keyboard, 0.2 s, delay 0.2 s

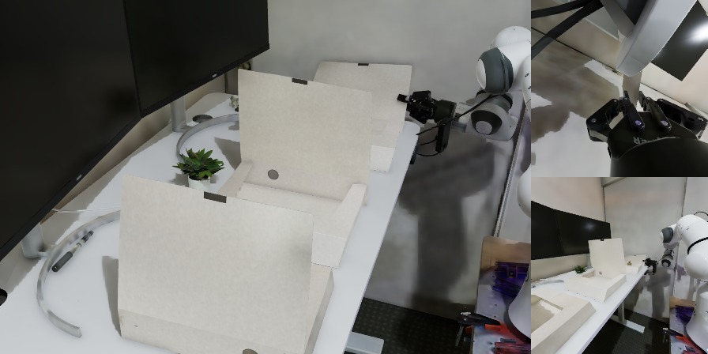R 439 701 1710, -88 -7 48, -16 -89 -43, 27. Camera 745, 0 50 87, 100 -1 0

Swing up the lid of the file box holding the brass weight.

> a1 r14 s5 k1 x27
